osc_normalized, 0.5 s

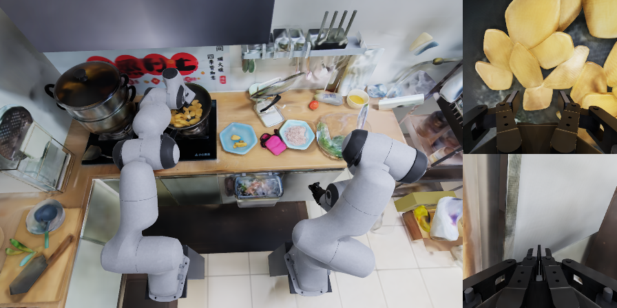R 352 -425 270, 68 17 -71, -69 -17 -70, 2. L 812 263 436, 21 -1 -98, -82 54 -18, 50. Camera -85 6 1531, 47 0 -88, -3 -100 -2

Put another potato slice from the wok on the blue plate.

[0.000, 0.000, 0.000, 0.000, 0.000, 0.000, 1.00, -0.003, 0.002, 0.008, 0.002, -0.003, -0.006, 0.88]
